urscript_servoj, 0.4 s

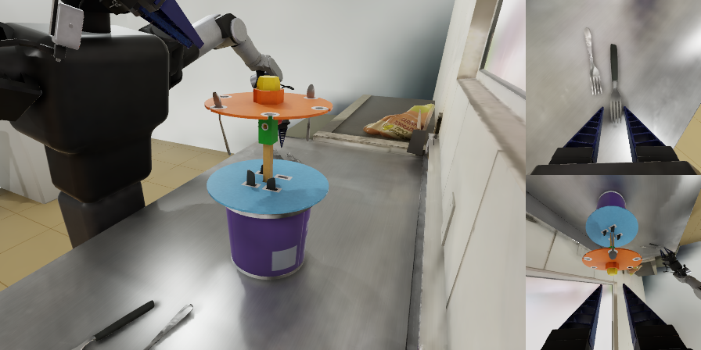R joints 41 -120 -89 -110 41 -61 -106, 363 -111 416, 36 61 -71, -87 49 -3, 40. L joints 109 111 42 -66 16 -66 49, 186 569 32, 37 -44 -82, -76 -65 0, 40. Camera 666 -477 424, -42 81 -41, 89 46 0
servoj([0.7078, -2.0977, -1.5450, -1.9256, 0.7212, -1.0614, -1.8420]) # right
rq_move(157) # right
servoj([1.9038, 1.9294, 0.7249, -1.1559, 0.2800, -1.1449, 0.8489]) # left
rq_move(157) # left

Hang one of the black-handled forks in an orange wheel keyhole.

rq_move(155) # right
servoj([1.9561, 1.9816, 0.6887, -1.1539, 0.3848, -1.1301, 0.9101]) # left
rq_move(155) # left
